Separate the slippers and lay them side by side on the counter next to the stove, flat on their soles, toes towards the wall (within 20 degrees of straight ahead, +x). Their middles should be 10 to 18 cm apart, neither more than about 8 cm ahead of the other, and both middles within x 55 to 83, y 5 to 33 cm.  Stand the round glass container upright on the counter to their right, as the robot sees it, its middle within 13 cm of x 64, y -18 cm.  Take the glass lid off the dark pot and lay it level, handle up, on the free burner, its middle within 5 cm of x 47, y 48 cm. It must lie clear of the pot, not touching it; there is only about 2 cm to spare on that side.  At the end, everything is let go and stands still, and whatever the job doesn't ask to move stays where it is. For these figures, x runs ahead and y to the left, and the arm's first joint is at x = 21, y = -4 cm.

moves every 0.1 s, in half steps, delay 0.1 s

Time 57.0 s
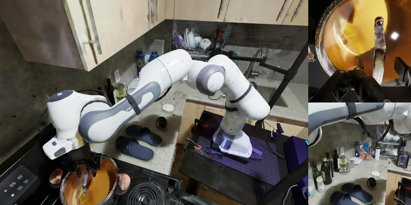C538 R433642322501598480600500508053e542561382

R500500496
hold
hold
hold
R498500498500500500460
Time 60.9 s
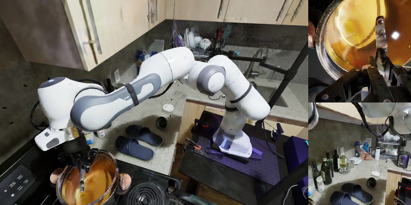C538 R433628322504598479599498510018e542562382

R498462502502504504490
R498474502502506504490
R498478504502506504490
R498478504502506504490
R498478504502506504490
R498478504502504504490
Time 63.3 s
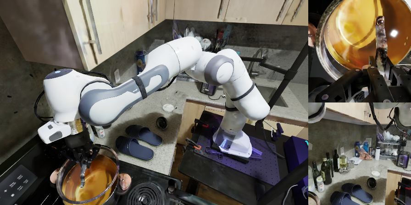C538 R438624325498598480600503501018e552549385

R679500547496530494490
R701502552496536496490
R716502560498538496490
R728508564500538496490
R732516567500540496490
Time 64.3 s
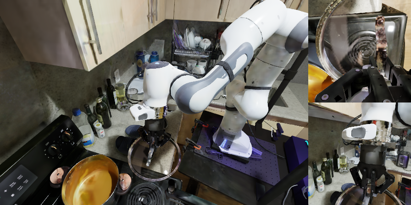C538 R504628345494598483591498458018e610521391

R582616500498534506490
R536646478496528504490
R488656447496524502490
R458658421492522499490
R432628387492516497490
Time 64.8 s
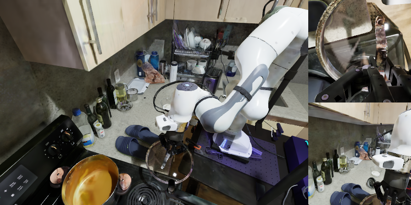C538 R516650348486598487582504443018e616522390

R415598368490508495490
R401558349490504495490
R389528340488504497490
R395518348490504497490
R404518361492504497490
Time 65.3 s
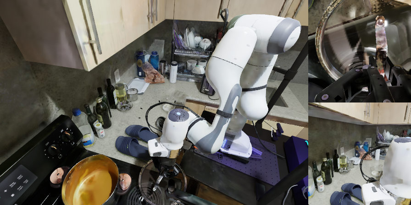C538 R506665330486598486580503440018e586525388

R431526399494502496490
R453532432
R467530460
R474524472
R478514474
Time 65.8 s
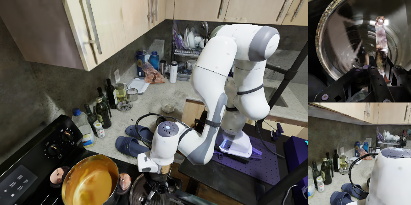C538 R498670319487598484579500439018e573531385

R478504472
R482502473
R482502475
R482502475
R482502477
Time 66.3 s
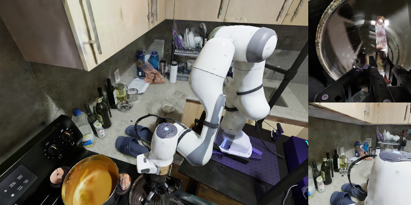C538 R498671318487598484579500439018e571532385

R483502479
R489502485
R494500494
hold
R504500504
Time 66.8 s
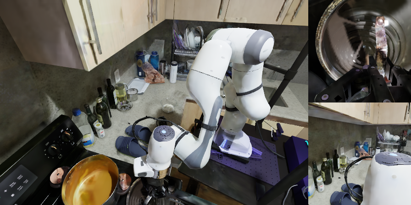C538 R495671315487598483579500439018e569533384

R504500504
R506500504
R506500504
R504500504
R506500504
R504500504
R504500504
R504500504
R504500504502500500526
R504500504502500500526
R504500504502500500526
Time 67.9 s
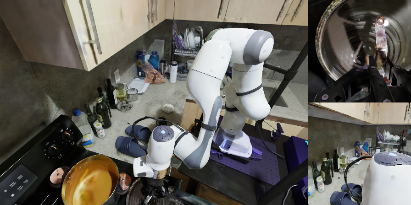C538 R495671315487598483579500439022e569533384

R502500502500500500518
R502502500500500500509
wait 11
R500482502
R502464504
R507436517
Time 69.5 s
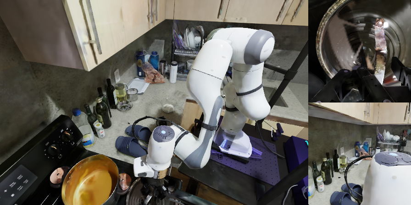C538 R495670315487598484579501439044e572532384

R516412529
R529402564
R541398595
R543416601
R543432595
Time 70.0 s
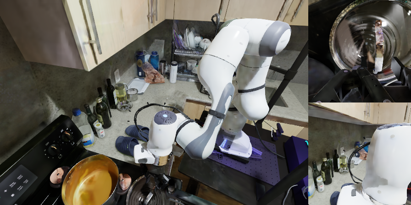C538 R497655324487598483578500437044e584526387

R536458563
R528478534
R519492513
R512500505
R504500502
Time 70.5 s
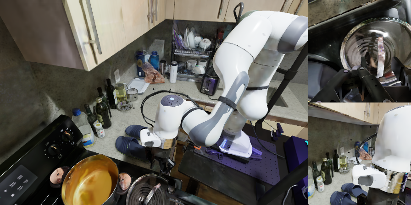C538 R501650332486598485578501438044e596522388

hold
hold
R498496496
R498496496
R498496496
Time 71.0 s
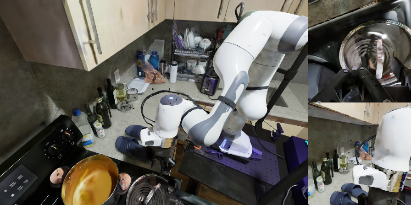C538 R502650332488598484579500439044e597522388

R496498498
R496498498
hold
hold
hold
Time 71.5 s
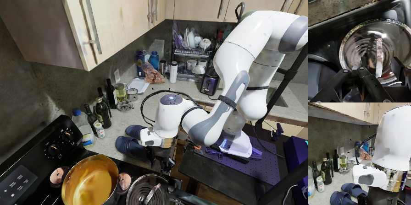C538 R502650332487598484579500439044e597522388

hold
hold
hold
hold
hold
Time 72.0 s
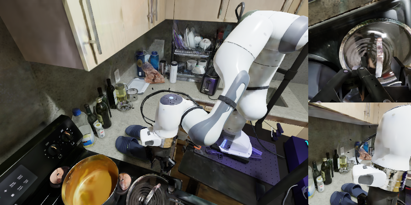C538 R502650332487598484579500439044e597522388

hold
hold
hold
hold
hold
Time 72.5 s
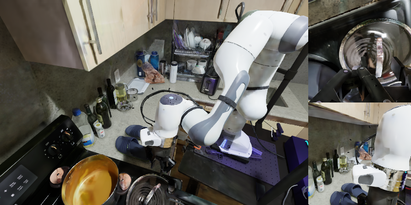C538 R502650332487598484579500439044e597522388

done
